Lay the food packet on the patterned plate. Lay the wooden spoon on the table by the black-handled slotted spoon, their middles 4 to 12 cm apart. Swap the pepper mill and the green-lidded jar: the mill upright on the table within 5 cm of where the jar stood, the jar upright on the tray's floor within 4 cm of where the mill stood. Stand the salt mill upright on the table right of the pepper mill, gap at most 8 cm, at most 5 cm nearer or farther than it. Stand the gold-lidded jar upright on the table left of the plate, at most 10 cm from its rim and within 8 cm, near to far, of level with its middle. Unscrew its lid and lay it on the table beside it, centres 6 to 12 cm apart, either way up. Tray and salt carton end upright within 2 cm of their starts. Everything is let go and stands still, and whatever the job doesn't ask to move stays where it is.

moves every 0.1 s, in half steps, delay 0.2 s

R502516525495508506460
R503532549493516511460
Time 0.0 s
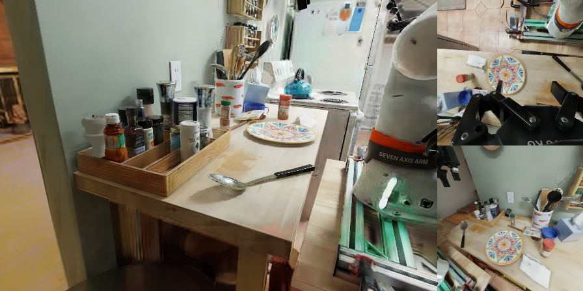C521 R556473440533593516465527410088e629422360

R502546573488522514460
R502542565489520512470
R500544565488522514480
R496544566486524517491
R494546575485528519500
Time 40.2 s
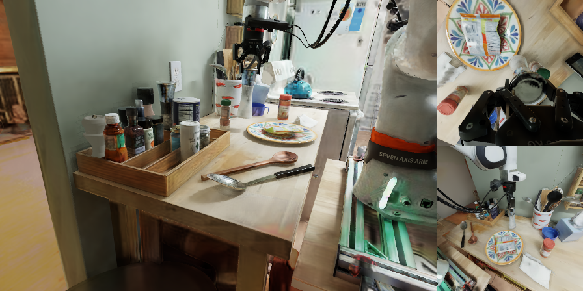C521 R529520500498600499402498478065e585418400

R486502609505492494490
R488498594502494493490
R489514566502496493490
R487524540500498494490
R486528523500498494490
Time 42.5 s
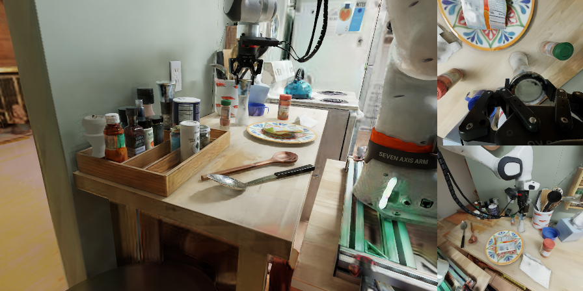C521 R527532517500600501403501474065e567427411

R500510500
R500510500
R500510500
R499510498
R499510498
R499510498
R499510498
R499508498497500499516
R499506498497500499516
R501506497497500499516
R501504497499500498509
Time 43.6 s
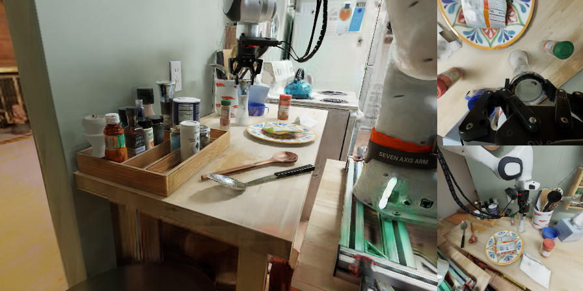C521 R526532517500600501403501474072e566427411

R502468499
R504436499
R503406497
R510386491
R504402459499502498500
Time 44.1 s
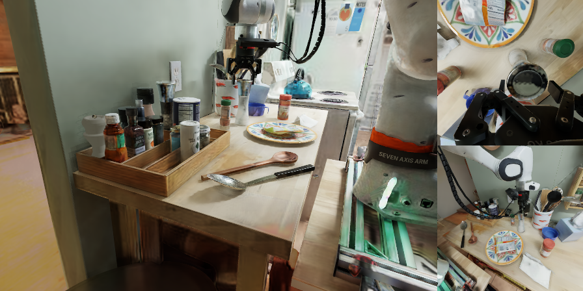C521 R524531519500600502404500474081e566427411

R495424430503502497500
R488450407503504497500
R478476390506504498500
R475492388509504501500
R478502391511502503500
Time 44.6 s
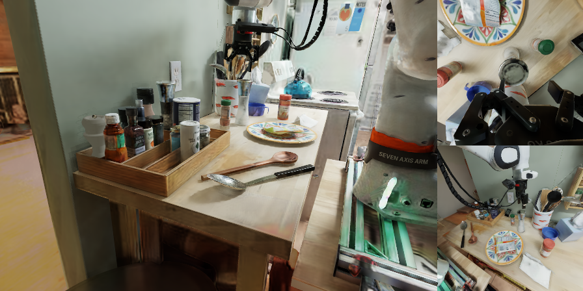C521 R519519513499600505404501473081e572423406

R480524404512502505500
R482540417514502504500
R486548429514502504500
R495536445509502501500
R502532460507502502500
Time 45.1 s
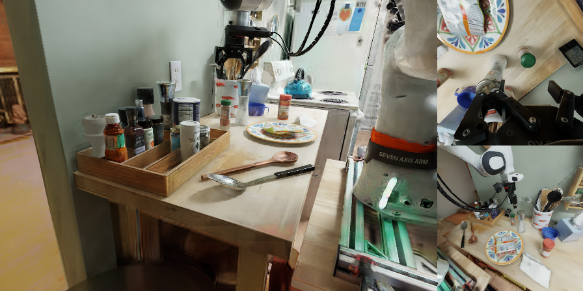C521 R511526500497599514404501473081e577419400

R506526473505502503500
R509524482506502500500
R508524485
R506522486504502499500
R505520488
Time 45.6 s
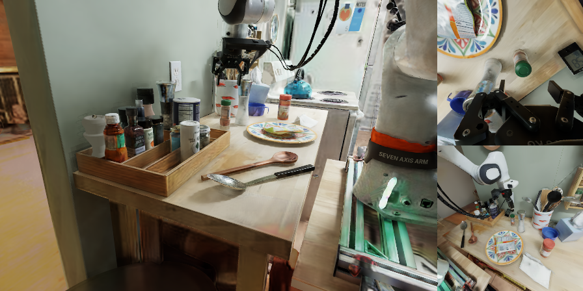C521 R509532497495598518404500473081e577419400

R503518489504504499500
R503518489
R503516489
R505514488
R505508488
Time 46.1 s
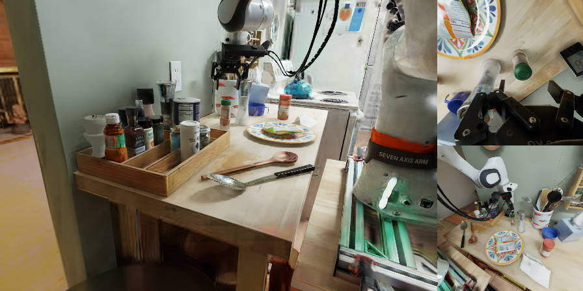C521 R508537497495598520404500473081e575420400

R505504488
R507500487
R507498487
R506496486
R506496486
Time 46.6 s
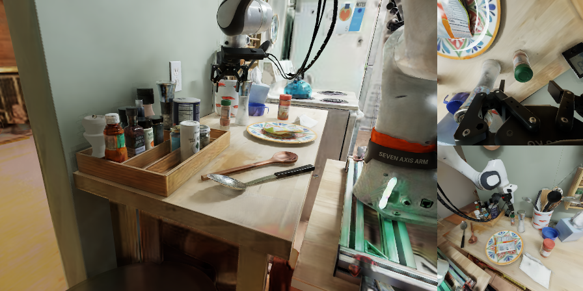C521 R508538498495598521404501473081e573421400

R507496487
R505494488
R505494490
R506492492
R507492496
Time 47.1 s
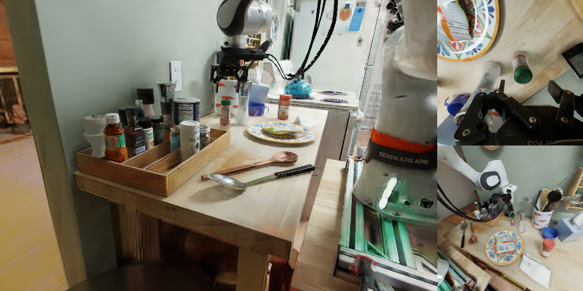C521 R508539497495598520403500475081e574420400

R508494498
R506496498
hold
hold
hold
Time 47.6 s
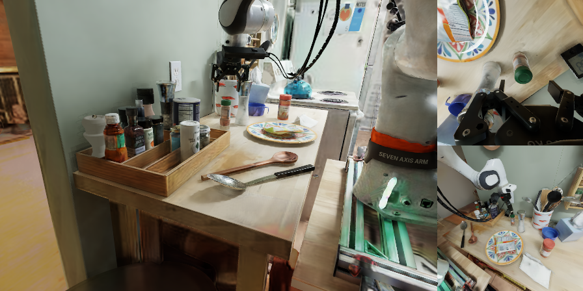C521 R509537496495598520403500475081e575420400

hold
hold
hold
hold
R498518507502500499485
R497534509502500499485
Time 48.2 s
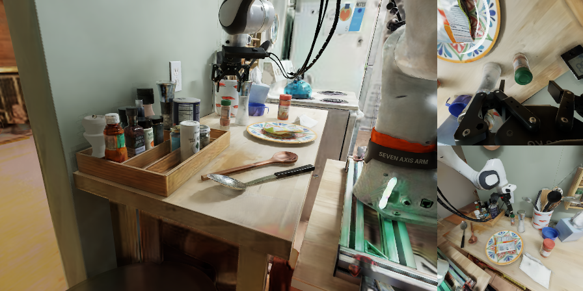C521 R509538496495598520403501475081e575420400

R495544512502500499489
R492550515
R491550518
R488544516
R488540516
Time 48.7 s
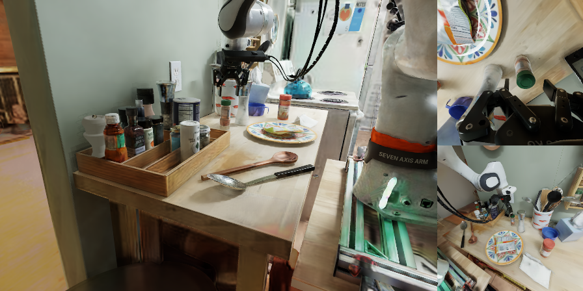C521 R510542496497598520403503475066e573421400

R488534516
R489532518502498506500
R489532518502496506500
R489528518502496506500
R490522516
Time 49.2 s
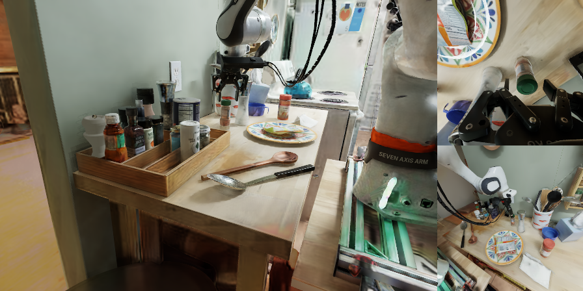C521 R509546496498598520403503476066e569422401

R490518514
R490514514
R490512514
R490512514
R493512513
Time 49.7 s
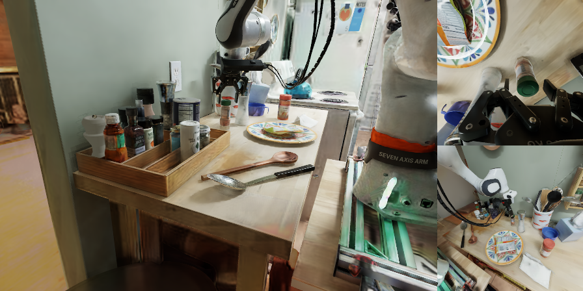C521 R509547497497598520403502475066e568423402

R495510510
R495506506
R495500504
R494496502
R496496501
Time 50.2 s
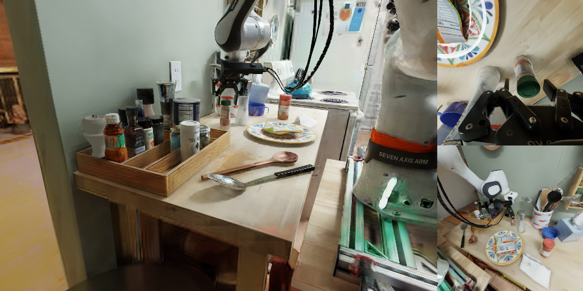C521 R509550498495598521403501474066e567424403

hold
hold
hold
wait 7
R501500497499502498460
R502502499499502498460
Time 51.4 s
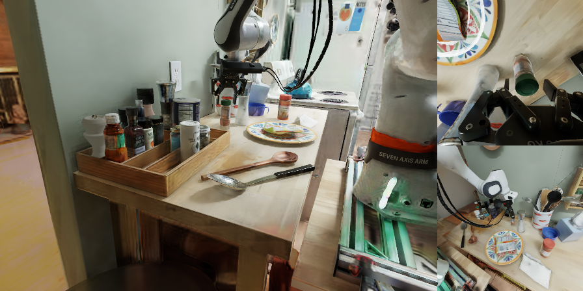C521 R508549498495598521403500474066e567424403

R502500499499502498460
R500500500500502500460
R501500502500502500460
R501500502500500500460
R501464502500500500460
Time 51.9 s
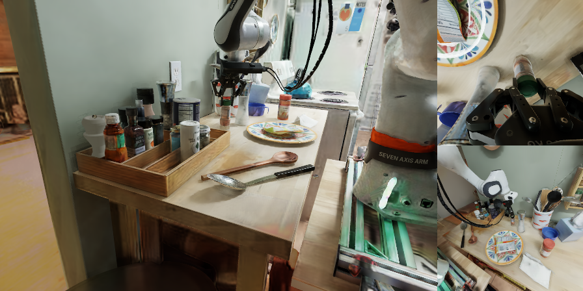C521 R508549498495598520403501474040e567424403

R501430502500500500460
R497430471500486500490
R497440438503470501490
R500460435501472502490
R506478414501462502490
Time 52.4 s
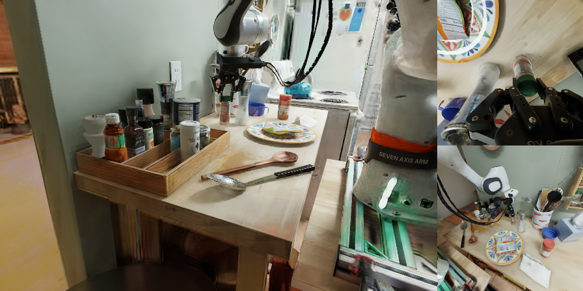C521 R507543498495598520404502471040e570422402

R509486403501456502490
R509488422501462502490
R504486413502458506490
R502484407502452506490
R504484425504460507490
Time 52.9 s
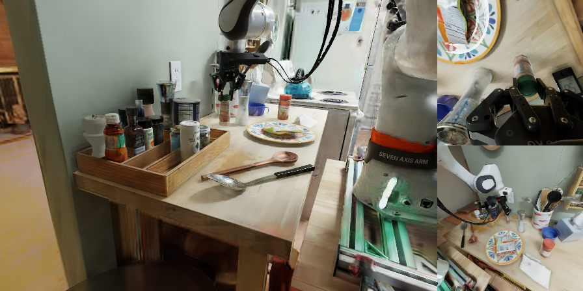C521 R507543485494598517411502454040e577419398

R504484419504460507490
R502484422504460507490
R503484424504460507490
R503498442504470507490
R503510461504480507490
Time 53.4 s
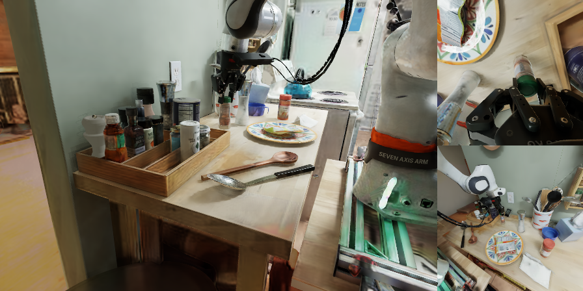C521 R506543473490598515423502436040e584417395

R504518478504486505490
R502522487504490505490
R499520490504490505490
R496520493504492505490
R494520495504494505490
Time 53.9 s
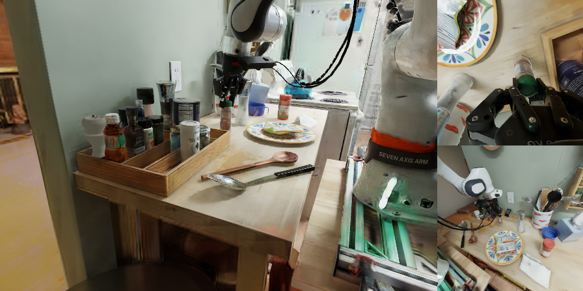C521 R508546469489598515427502432040e585416395

R492520496502494506490
R492520494502494506490
R492514494502494506490
R494506495504494505490
R494502495504494505490
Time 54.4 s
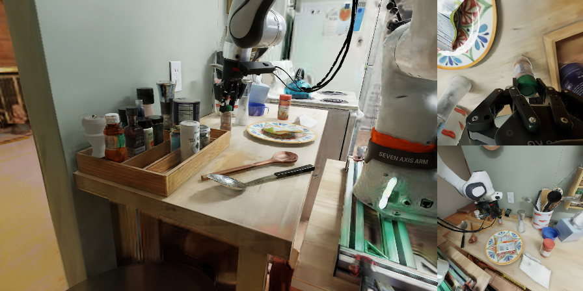C521 R508549469489598514427502431040e583417395

R494502495504494505490
R494502495504494505490
R496502495504494505490
R498502492502494506490
R499500492
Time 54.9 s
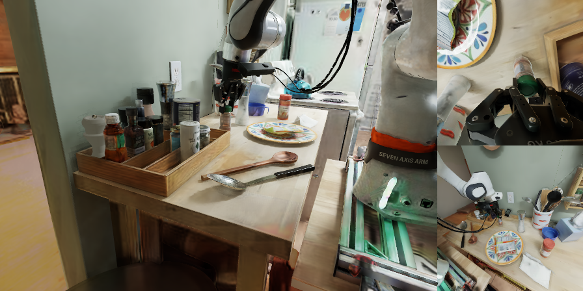C521 R507549469487598515428502431040e582417395

R502500493
R502500493
R502500493
R502500493
R502500493
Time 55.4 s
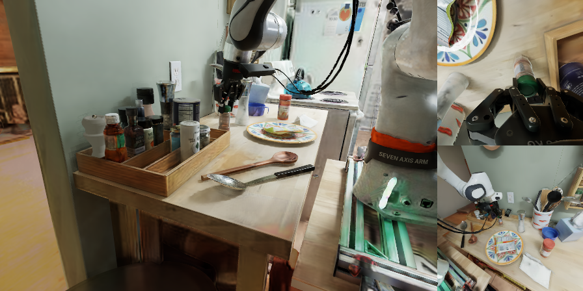C521 R506550469486598516429501429040e582417395

R502500493
R502500493
R503500495
R503500495
hold
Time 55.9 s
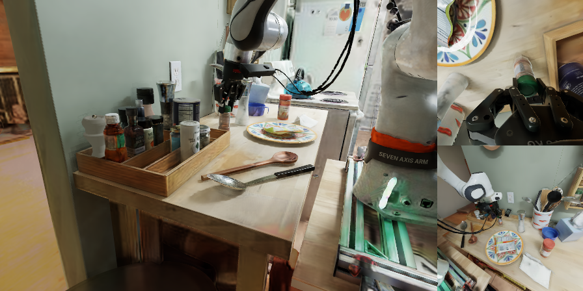C521 R507550468485598516429500429040e583417395

hold
hold
hold
R500500500499502498540
R501498502499502498540
R501498502499502498540
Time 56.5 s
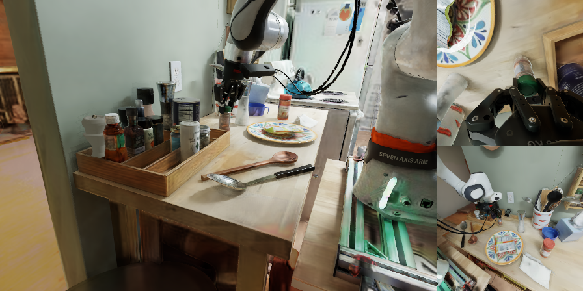C521 R507550468485598516429500429040e583417395

R497496505502502499540
R497466505502502499530
R499440504502500499520
R499412504502500499511
R502394506
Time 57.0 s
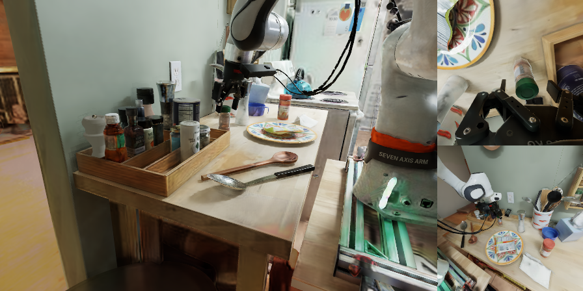C521 R507549467486598515429501429087e585416394

R477406501503494503500
R452424494506488505500
R436446491508486504500
R423460489507482502500
R415466489507480502500
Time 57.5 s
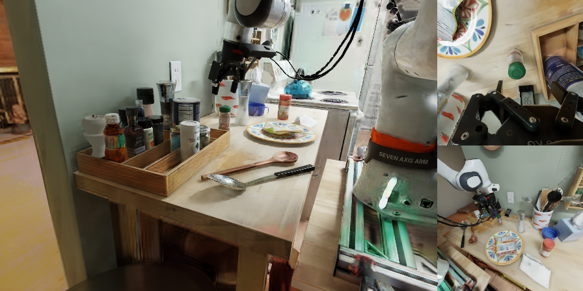C521 R502534464482597514432498427088e594415392

R418468494507480502500
R413470496507478502500
R408472495507478502500
R409474497505480503500
R404474495505480503500
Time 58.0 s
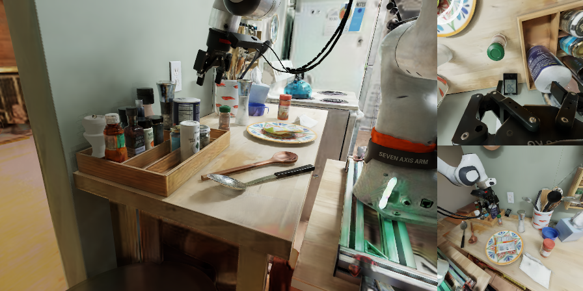C521 R488527459477596516441499419088e592415391

R406476496505478503500
R409478497505480503500
R430486503504484501500
R439490505504486501500
R445492507504488501500
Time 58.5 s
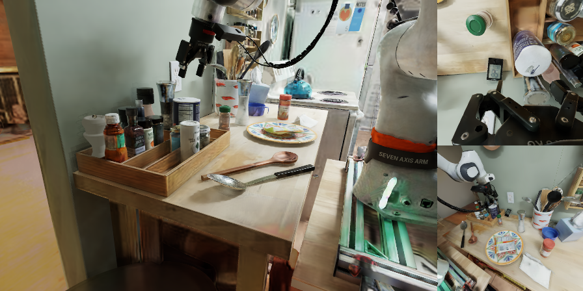C521 R474521455472595515450499413088e587415391

R447490506504488501500
R452492507504490501500
R456494508503490501500
R461496508502492499500
R463498510502492499500
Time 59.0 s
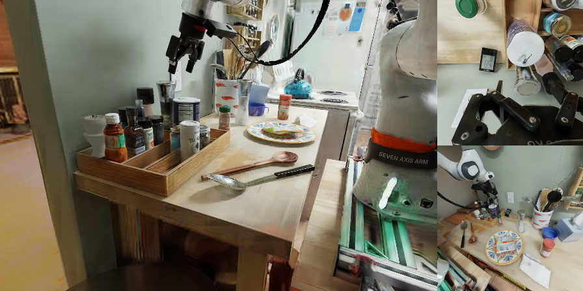C521 R468519454470594515455500411088e583416391

R463498510502492499500
R463498510502492499500
R467500508502494499500
R472502511
R478504511
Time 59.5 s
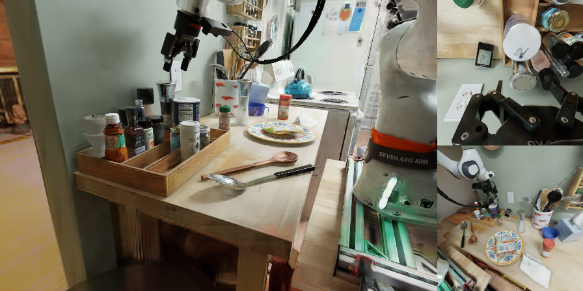C521 R464517453469594514457500410088e582416391

R481504512
R483504512
R483504512
R485504511
R488504510
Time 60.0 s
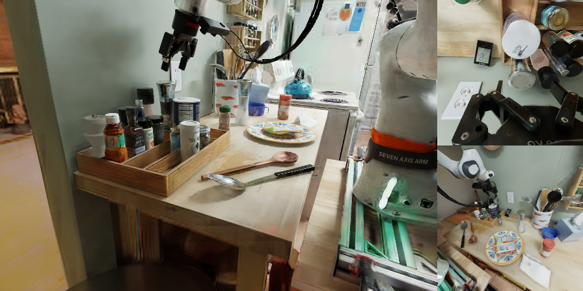C521 R463517453469594514458500409088e580417391

R494502508
R499500504
R503498503
R504498501
R504498501
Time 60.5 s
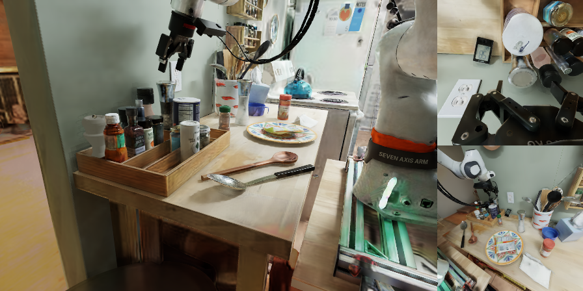C521 R461518454469594515459501409088e577417391

R504498501
R504498499
R504498499
R503498497
R503498497
R503498497
R498516501
R494532502
R490544503
R489542506
R486540509
R484536509
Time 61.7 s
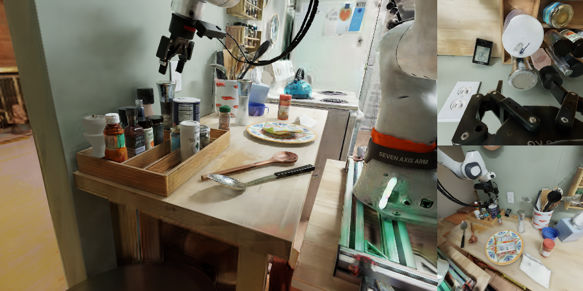C521 R461521454470594513459500409088e576418391

R482532510
R482530510
R482530510
R482528510
R482528510
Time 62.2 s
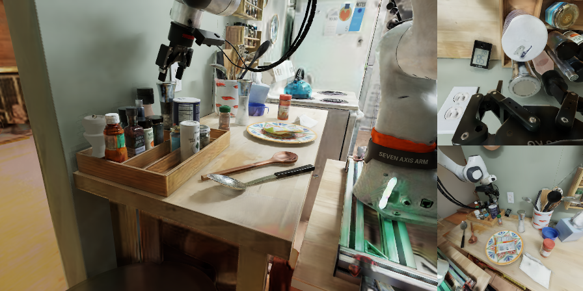C521 R460526455470595513459500409088e573419392

R482524510
R484518509
R484512509
R486508509
R485506507
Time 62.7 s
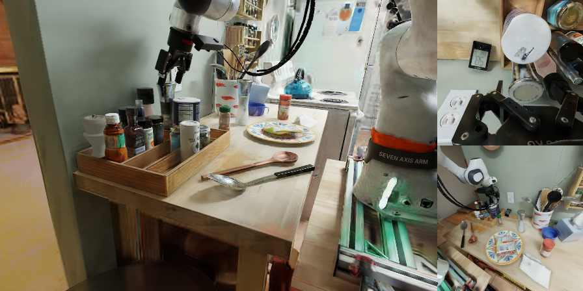C521 R460529455470595513459500409088e571420392

R487506506
R491506505
R495504504
hold
hold
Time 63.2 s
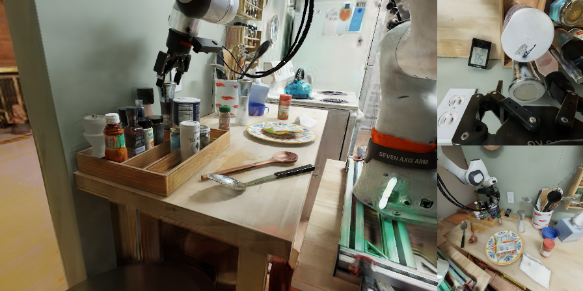C521 R458530456469594515459500409088e569420392

hold
hold
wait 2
R501500497500500500460
R501500497500500500460
R501500497500500500460
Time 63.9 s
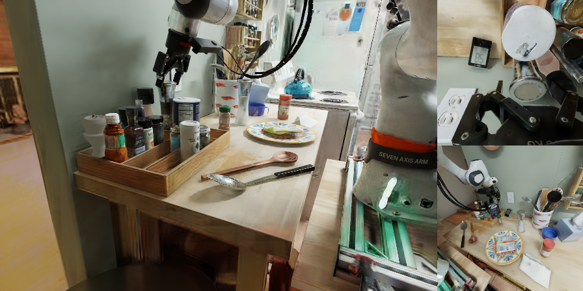C521 R458529456469594515459501409085e569421392

R501500497500500500460
R501502497500500500460
R501502497500500500460
R499464496500500500460
R494428494
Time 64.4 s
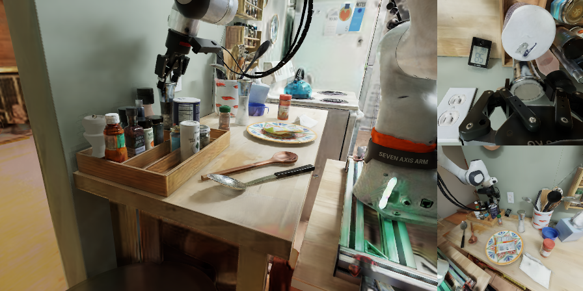C521 R458529456469594515459501409065e569420392

R489392493
R489362491
R491350490
R493350492
R511386522
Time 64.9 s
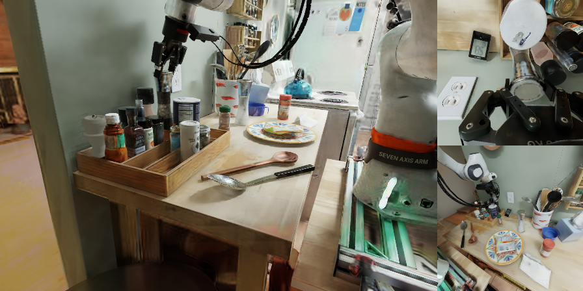C521 R455516455468594514460500408065e573419392

R527422552
R542452581503504495490
R538472574503502495490
R539474576
R534474575
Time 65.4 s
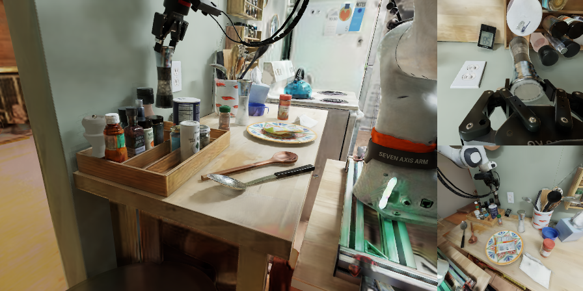C521 R458502463468594514459500409065e578417392

R534472581
R525474566
R532480568
R536486568
R545490576
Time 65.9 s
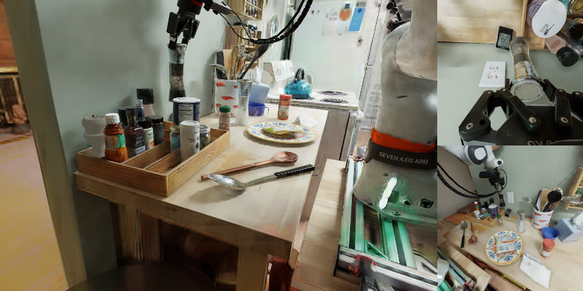C521 R465500475468594515459500409065e579418394

R536490562
R545498555
R553506548
R564514551
R554512538
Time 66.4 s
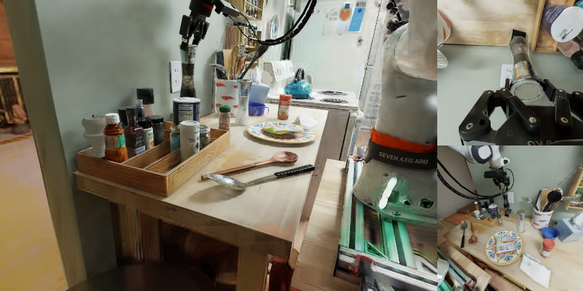C521 R474501486469594515459501409065e579418396

R562520529
R567526519
R576532514
R563522507
R568522502
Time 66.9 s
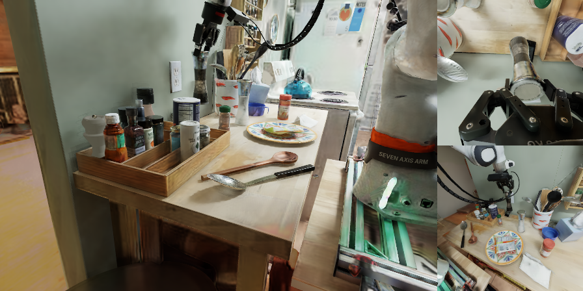C521 R485507493471595514459501409065e581418397

R571522499502500506490
R581528497502500506490
R566520496502500506490
R570522495502500506490
R570522495502500506490
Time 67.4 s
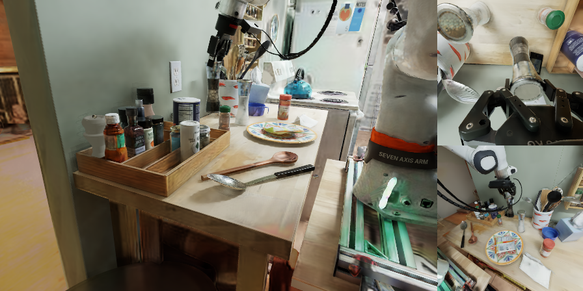C521 R498515495472595514458501409065e585417397

R574526495500498506490
R563520495500498506490
R542524495500500506490
R519526494502500506490
R506528492502500506490
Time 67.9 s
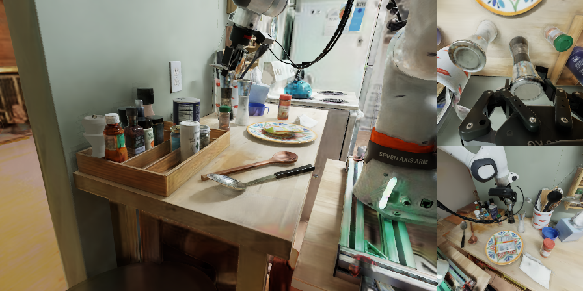C521 R509523496471595514459501409065e588416397

R501528496
R497524499
R496520501
R494516502
R494514502
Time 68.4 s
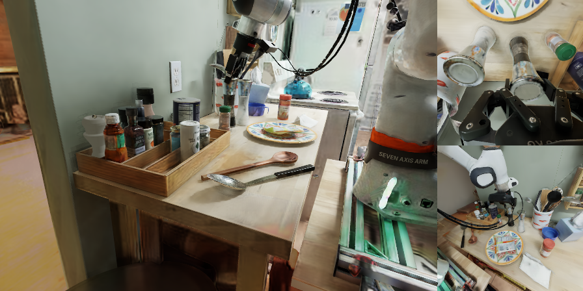C521 R511529494470594513459500409065e587416397

R495514504
R495514504
R495508504
R496506501
R496506501
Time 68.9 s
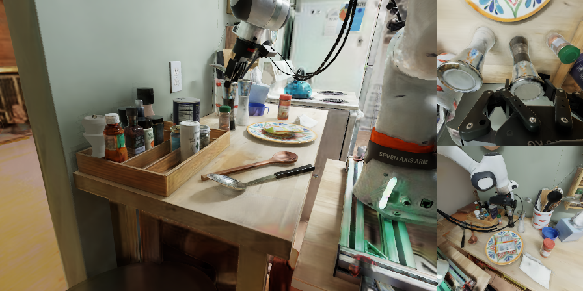C521 R510531495469594514459500409065e585417398

R498506501
R498506501
R498506501
R498506501
R500506500
R502506499
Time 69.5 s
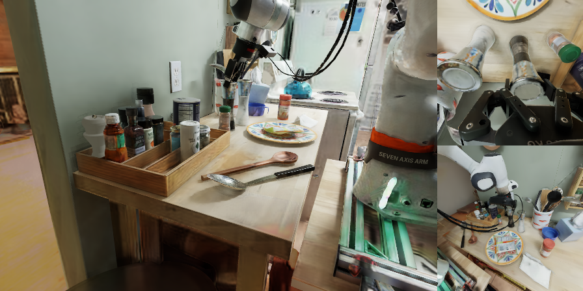C521 R510531495469594514459500409065e585417398

R504506501
R504506501
R504506501
R504506501
R504506501
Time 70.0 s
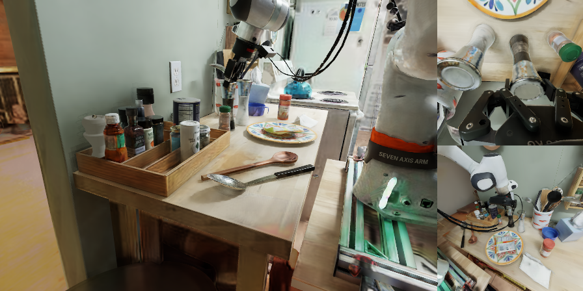C521 R509531495468594515459500409065e585417398

R504504501499500498516
R504504501499500498516
R504504499499500498516
R500498500500500500510
R498460501
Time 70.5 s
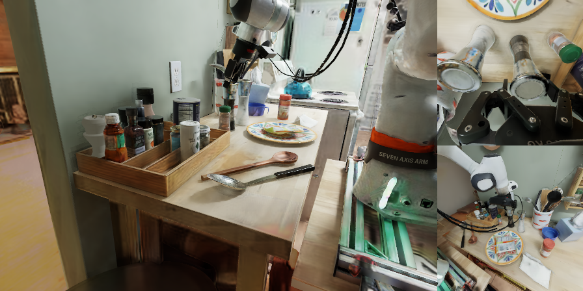C521 R510533495470594514458500409081e585417398

R497428499
R501400497
R506384492
R508408458497508503500
R509440428496516501500
